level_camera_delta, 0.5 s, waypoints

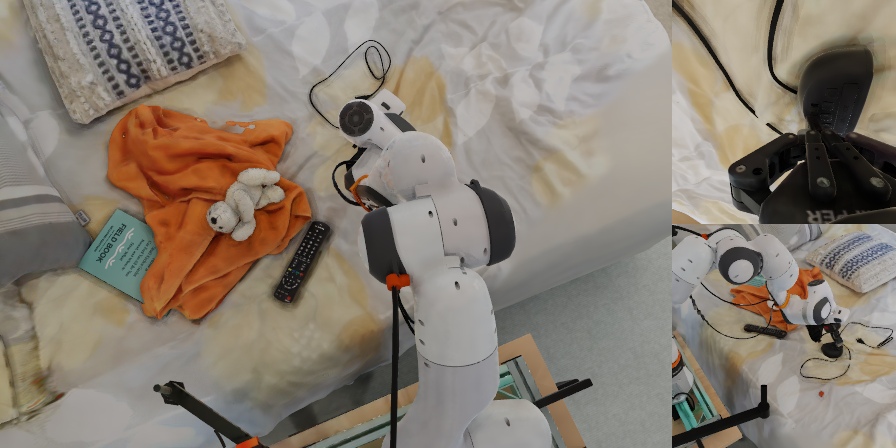R 111 1361 672, 21 92 33, -98 22 1, 0. Camera 1396, 0 95 31, 100 0 0

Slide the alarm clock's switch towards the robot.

R502490494500500500499
